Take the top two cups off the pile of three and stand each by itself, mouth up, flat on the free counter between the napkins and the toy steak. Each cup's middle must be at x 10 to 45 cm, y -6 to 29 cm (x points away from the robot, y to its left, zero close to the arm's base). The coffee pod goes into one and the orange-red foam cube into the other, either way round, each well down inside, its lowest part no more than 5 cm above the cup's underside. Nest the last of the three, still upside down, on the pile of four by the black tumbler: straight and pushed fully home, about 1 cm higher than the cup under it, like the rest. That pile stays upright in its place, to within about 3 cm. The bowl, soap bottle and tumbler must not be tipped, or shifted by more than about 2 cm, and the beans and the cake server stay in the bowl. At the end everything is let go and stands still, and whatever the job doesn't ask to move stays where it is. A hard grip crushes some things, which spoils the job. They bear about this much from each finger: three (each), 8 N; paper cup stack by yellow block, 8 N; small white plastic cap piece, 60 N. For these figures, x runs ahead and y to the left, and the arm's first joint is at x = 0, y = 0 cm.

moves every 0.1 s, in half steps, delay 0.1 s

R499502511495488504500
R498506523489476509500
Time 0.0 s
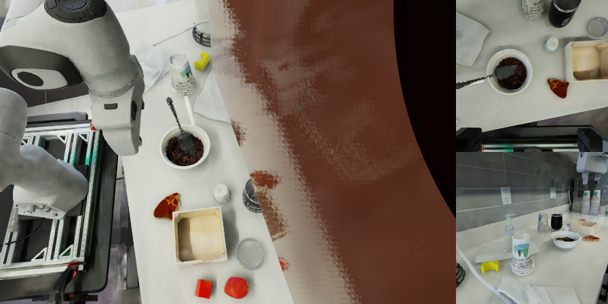C562 R457632339501600501505501400078e337565332

R497514552477444517500
R495522578467420526500
R498528602455398530490
R499532616449386533490
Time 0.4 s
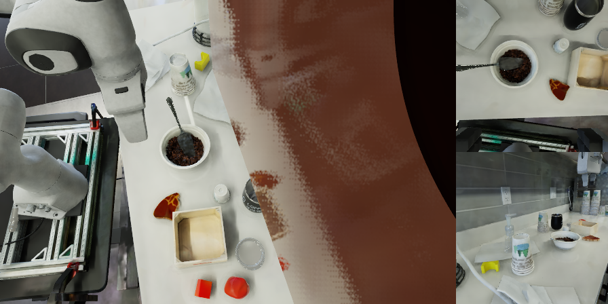C562 R456634346497599490531492405074e340563331

R502534619444380530500
R503536618440378528505
R504538615439380523500
R504540615437382519500
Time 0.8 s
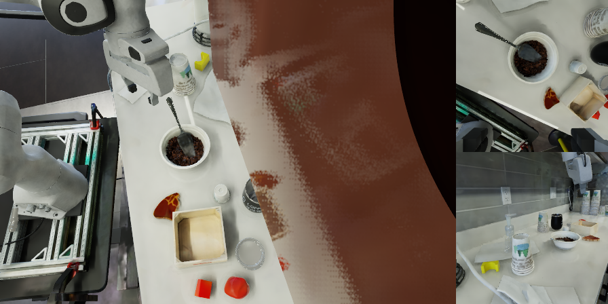C562 R455638362499594465574478437068e349560331

R504542612436386515500
R505544614437388509500
R505548617439390502500
R505554617441392498500
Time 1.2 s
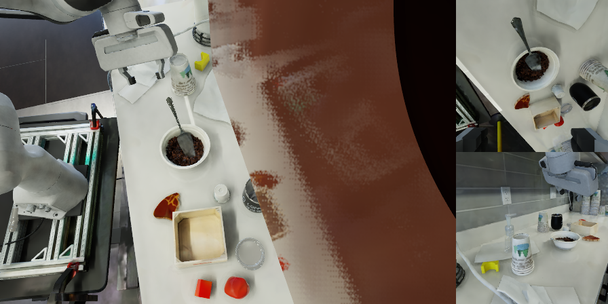C562 R454644380526576441596471505068e359557336

R502560616441394492500
R498566615440396488500
R494572610443400483500
R491576610445402479500
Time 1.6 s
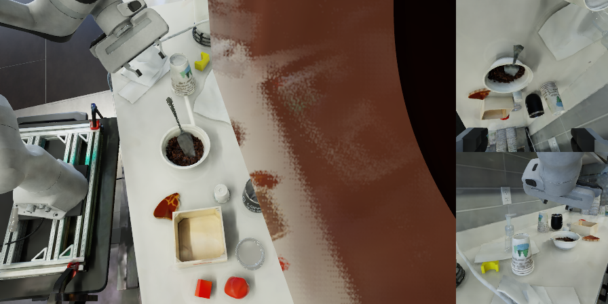C562 R455650398563555445575476561068e367557343

R488580610450406472500
R486586610454410468500
R482588605460416466500
R479586599466422463500
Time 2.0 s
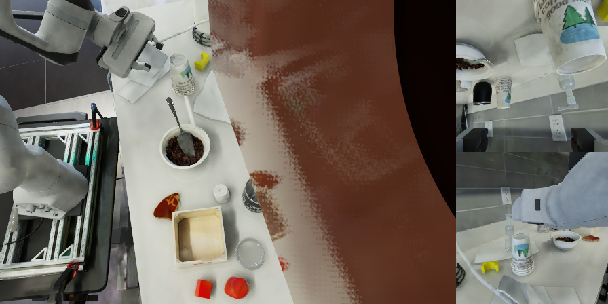C562 R454658413588534468538487591068e375557349

R482574578477440470500
R484560558485456476500
R490540535494476487500
R494522518498488491500
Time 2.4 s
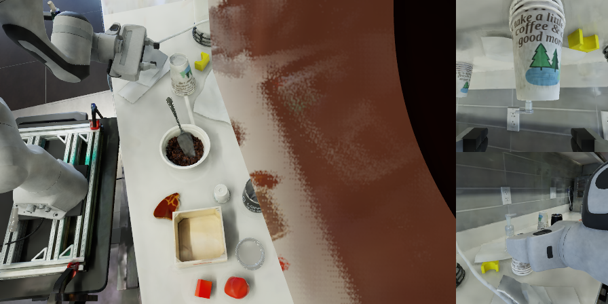C562 R452668426599515498502500600068e390561359

R497508508500494494500
R498502507
R497500505
R497502505
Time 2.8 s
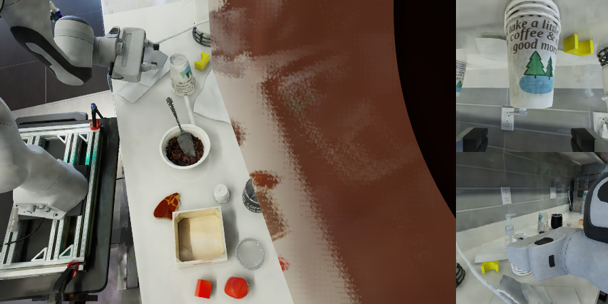C562 R451670427599513502498501600068e393563361

R497504503
R498506501
R502506499
R503504497
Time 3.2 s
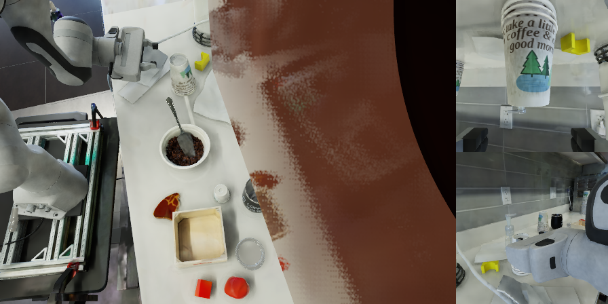C562 R451670428599512503497500600068e393563362

hold
hold
hold
hold
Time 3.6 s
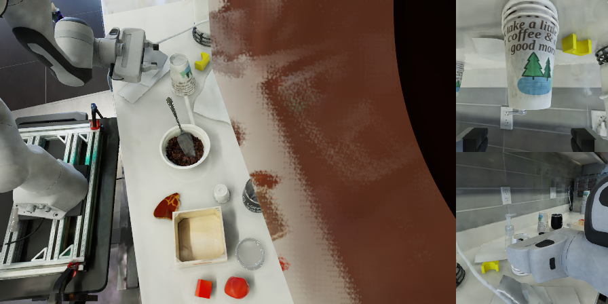C562 R451670428599512502497500600068e394563362

hold
R512510505
R526522509
R555536509
R582546507
R592542503
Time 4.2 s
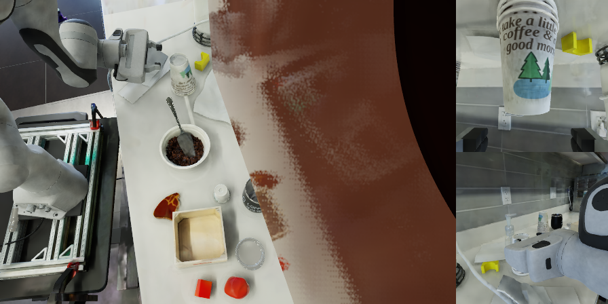C562 R455672428599511504496500600068e397565363

R593534502
R569542501501504504500
R545552504
R521556506
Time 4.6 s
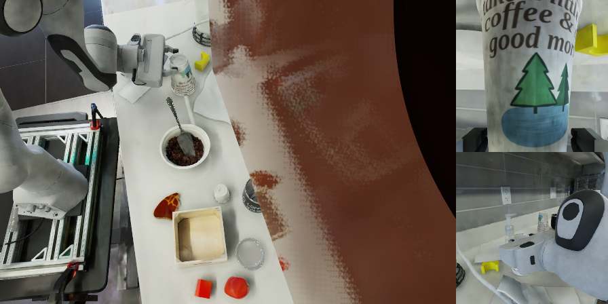C562 R467677428599510503497501600068e405569365

R510552505
R503544500
R500536497
R499526498
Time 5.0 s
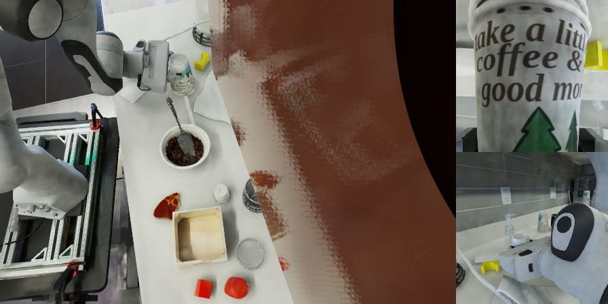C562 R469683428599511503497500600068e410572368

R499524498
R499524498
R499524498
R499524498
R499524498
R499524498
R499524498
R499524498
R499524498
R499524498
R499522498
R499522498
R498512494
R495502491
R494472490
R492444488
R492412488
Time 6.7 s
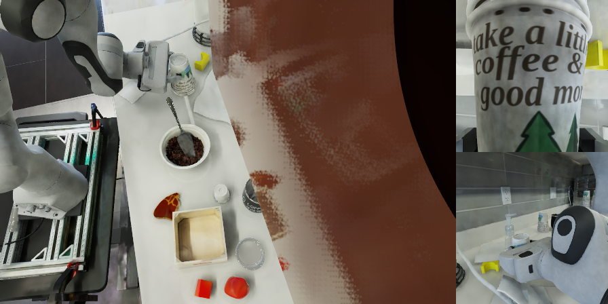C562 R468683428599510503497500600068e410572368

R493382485
R491360484
R489352481
R489356481493500498500
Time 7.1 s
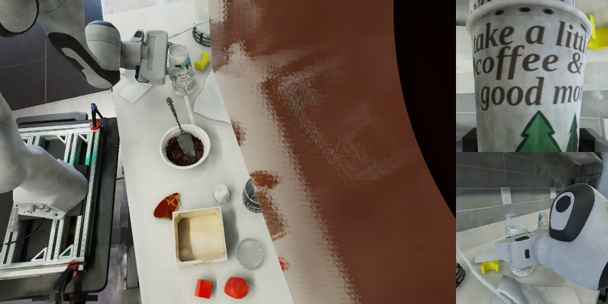C562 R469673429599513502498497600068e402567363

R489362478493500498500
R492388481493500498500
R493412485492500499500
R491442484492500499500
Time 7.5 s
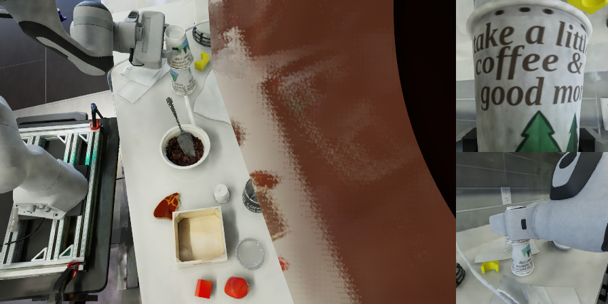C562 R470656430599512502498497600068e390560355

R491466484493500501500
R490478482493500501500
R490484482493500501500
R490482482493500501500
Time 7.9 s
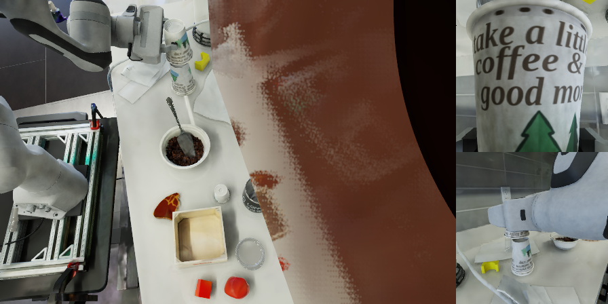C562 R470653430599512503498497600068e386559353

R491482484493500501500
R493480485
R494480490
R495486494
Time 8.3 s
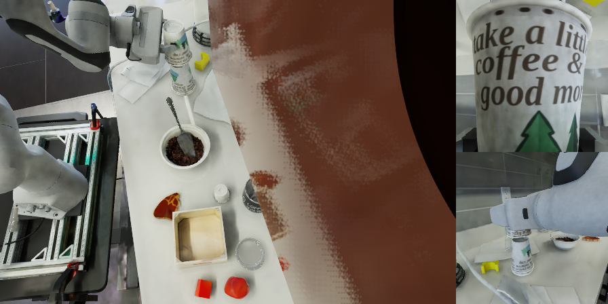C562 R469652428599513502498500600068e385558352

R497494497
hold
R501504502
R503506503
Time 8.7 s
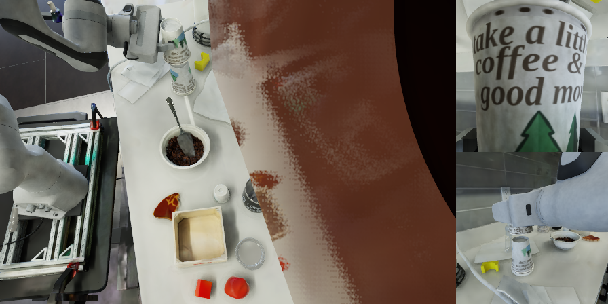C562 R468650427599512502497501600068e382558351

R503504503
R503504503
R503504503
R503504503
R503504503
R503504503
R503504503
R503502503
R503502503
R503500503
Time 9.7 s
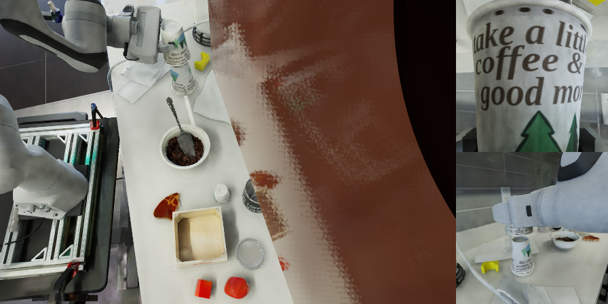C562 R468650427599512502497501600068e382558351

R503498503
R503498503
hold
hold
hold
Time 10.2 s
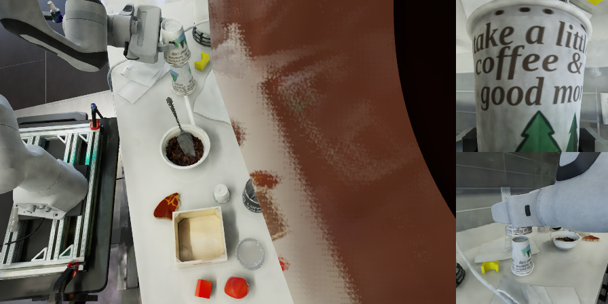C562 R468650428599512502498500600068e382558351

hold
R497500490489502499500
R493500480476502499500
R481500453440504501500
R470500428410504503500
R458496402380504505500
R448488384365504508500
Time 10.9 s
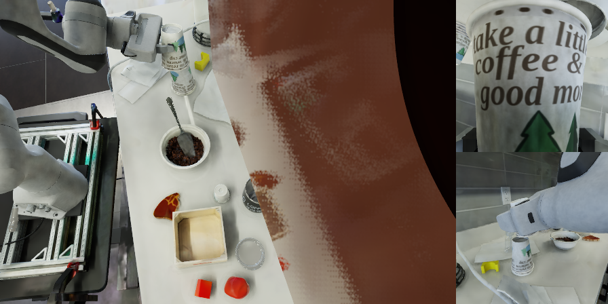C562 R468652425599515498499521598068e382558351

R442486376354502511500
R436484373351500516500
R435492374351498522500
R436502376349498526500
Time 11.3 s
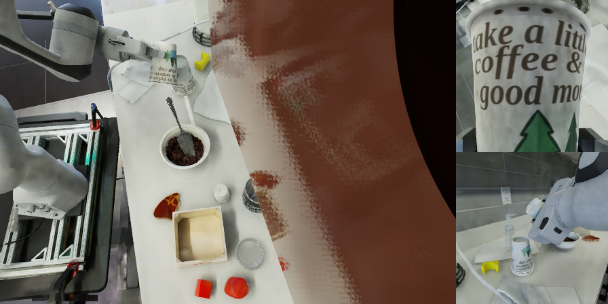C562 R462654408597519483494583556068e373557346

R439516379351496532500
R441530382352496536500
R445548386355496542500
R448560392357496545500
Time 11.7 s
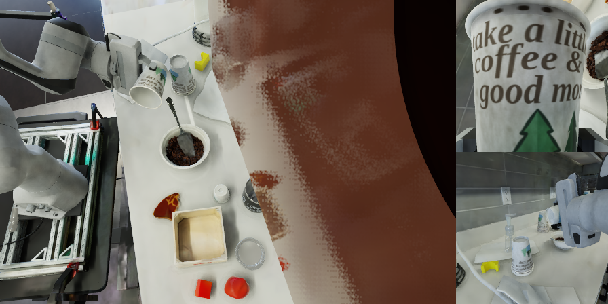C562 R456658394594520471478597495068e366557343

R453580401363496551500
R455598410366496556500
R461624423372496559500
R465644435379498561500
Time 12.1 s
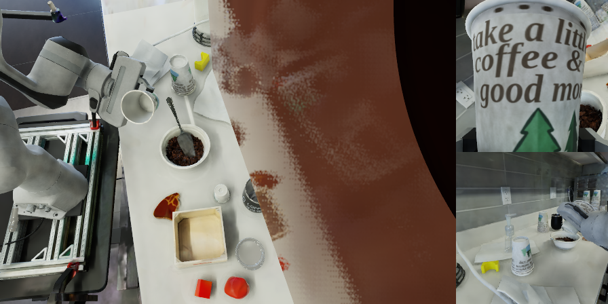C562 R448670377589519458456558432068e372557347

R476648457402498552500
R489646478426500542500
R500620497452500527500
R504596505472500516500
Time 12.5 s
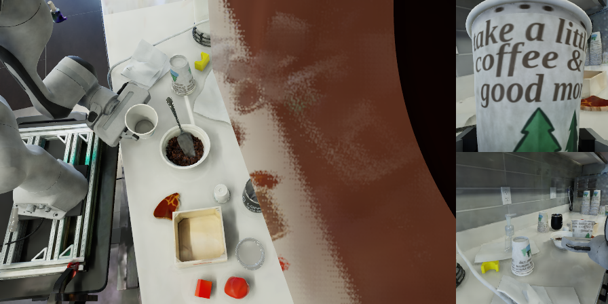C562 R444688370585519451448511415068e396563360

R501564510485500507500
R496540514491498502500
R492522515495496497500
R490514516496496495500
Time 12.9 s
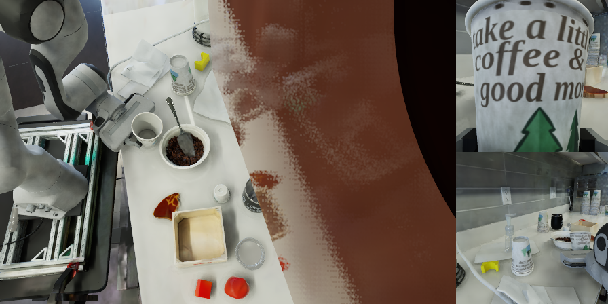C562 R443699370582521447446500416068e412573367

R492506512498496494500
R494502508499496496500
R497498503499496496500
R498496501498498494500
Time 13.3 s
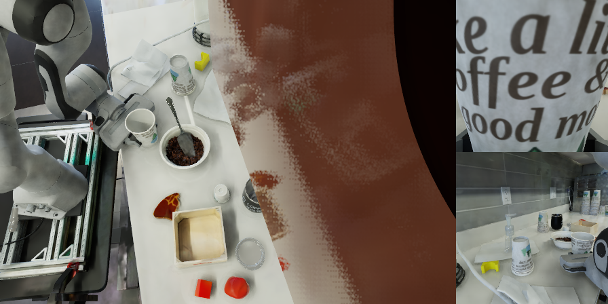C562 R442701372583521448447499415068e414575369

R498494501499498493509
R498494501499498493509
R498496501499498496507
hold
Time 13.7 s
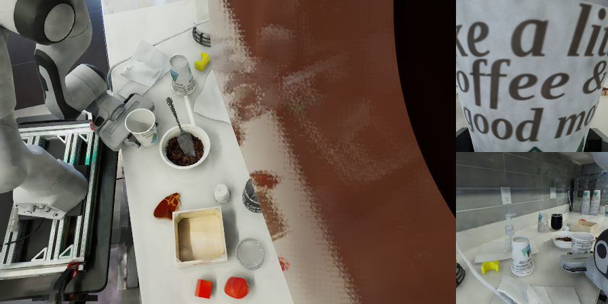C562 R442701372583520448447500415077e414575370

hold
hold
hold
hold
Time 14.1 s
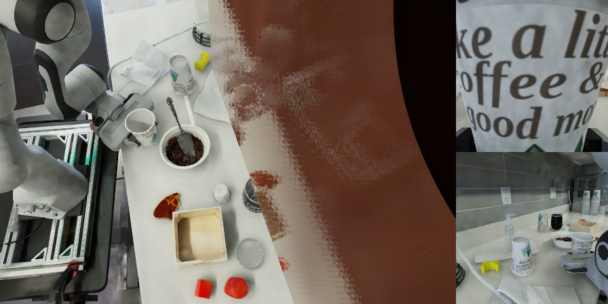C562 R442700372584519449448500415077e413576371

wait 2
R485496507
R470492517
R440480538504498499500
R416468559507498496500
R427438565530496483500
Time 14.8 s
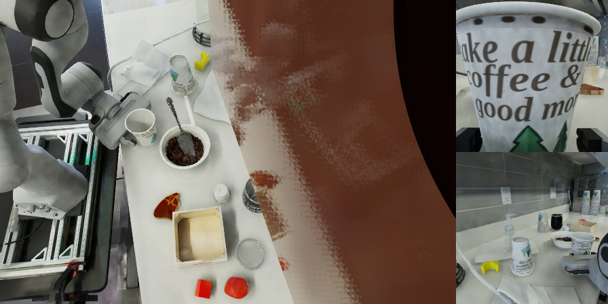C562 R438700374583519447446500416077e411575371

R449412564551496470500
R487376559579498454500
R514350551601498443500
R530346551621498439500
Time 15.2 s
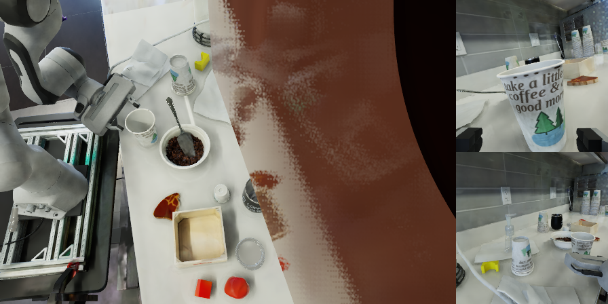C562 R429690385585519452448529420077e400569370

R537350547633496437500
R542372549640498439500
R544392552642498442500
R548424562645498448491
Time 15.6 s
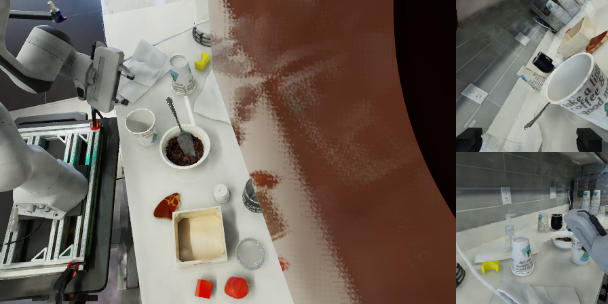C562 R433672396591520463465585461077e378559355

R550450571649496452491
R552478577649496459500
R553496584653498467506
R554518588655498476500
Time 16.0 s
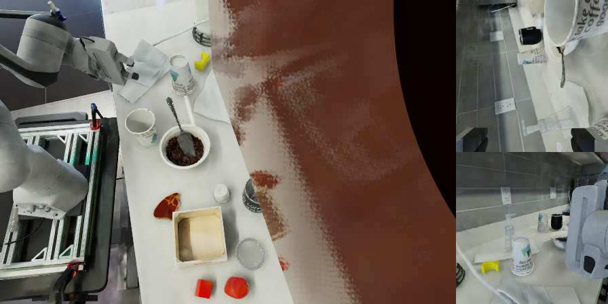C562 R439663407596517479490594532068e372557350

R554536594658498481500
R551554591656498488500e615522557
R550566589652498494500e626530561
R543562571624498497500e612532554
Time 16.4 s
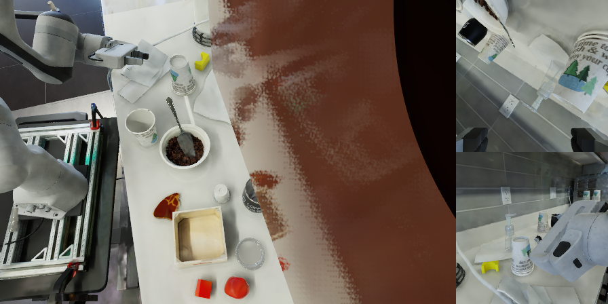C562 R445665419598516493498549587068e380559354

R534554555595498501500
R524538535557500502500
R515522521530498501500
R510508512513498500500
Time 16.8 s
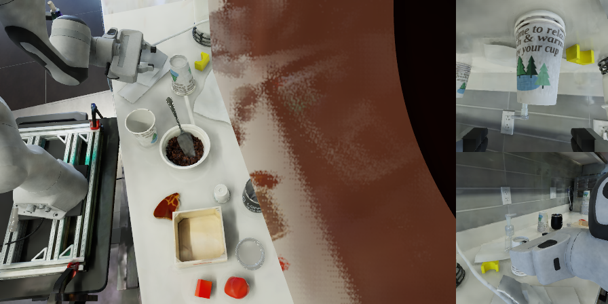C562 R449671426598518500499506600068e392562360

R508500506504496499500
R508496503
R507496502
R506498500
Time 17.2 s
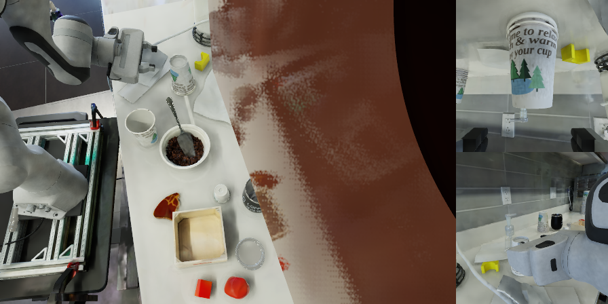C562 R449672428598518501499500600068e394563361

hold
hold
hold
R496502498
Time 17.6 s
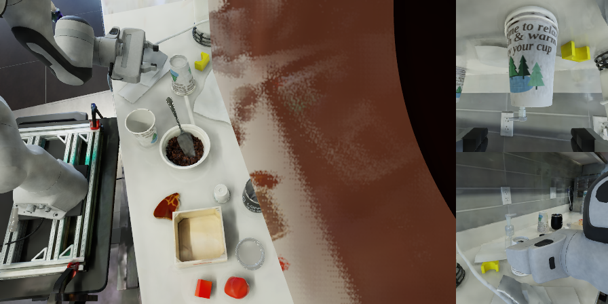C562 R451672428599517502498500600068e394563361

R496502498
R497502497
hold
hold
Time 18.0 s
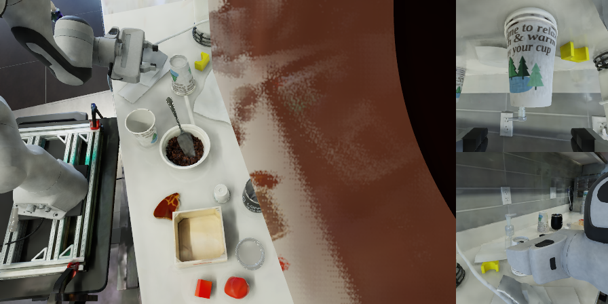C562 R450672428598517502498500600068e394563361

hold
hold
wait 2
R514510507500498500500
R527524514500496500500
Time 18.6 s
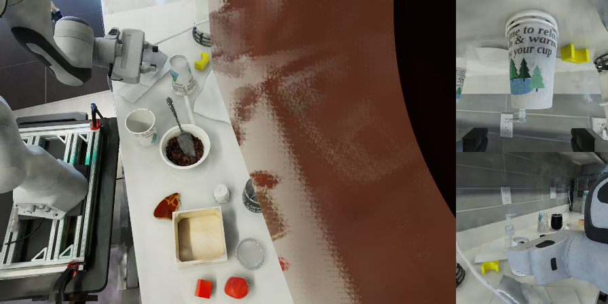C562 R450673428598518502498500600068e394563361

R559538513500494500500
R587552510501494502500
R601548508
R606540507
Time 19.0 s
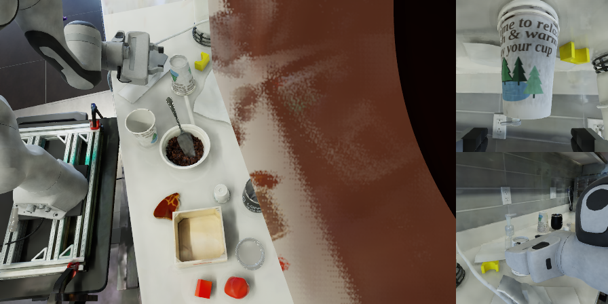C562 R457675428598516508492501600068e399565362

R580548511503504503500
R553556516
R527560516
R513558515
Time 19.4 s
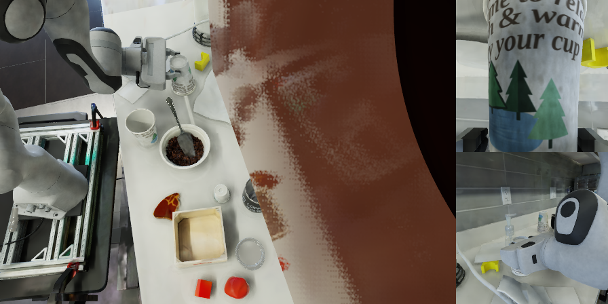C562 R468681428598518508492501600068e408569363

R508548509
R504542505
R504528505
R504524505
